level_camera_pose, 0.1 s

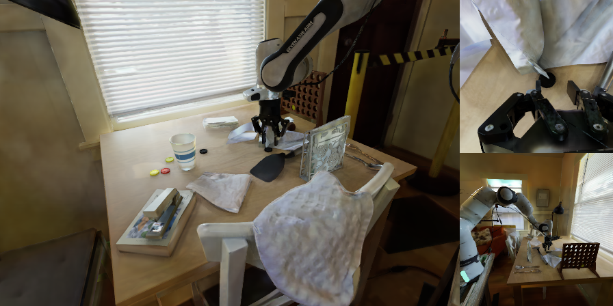R 127 402 825, 3 100 0, 85 -3 -53, 46. Camera 441, -3 47 88, 100 6 0
R532601456503600500585497447046

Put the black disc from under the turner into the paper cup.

R531607457500600500590500456046
